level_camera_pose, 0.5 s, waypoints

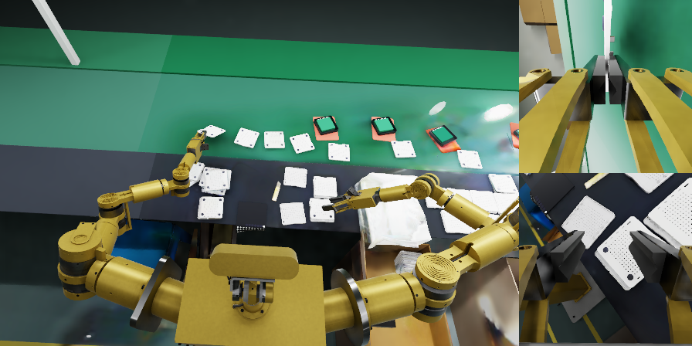R 310 1163 544, -61 76 21, 64 31 70, 49. L -249 1211 940, 10 46 88, -5 89 -46, 3. Camera 1277, 2 86 51, 100 -2 0
R577791386439576521564531570049 L438803485510546588495589454003

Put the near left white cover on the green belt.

R577791386439576521564531570050 L438809486510549587494587451020
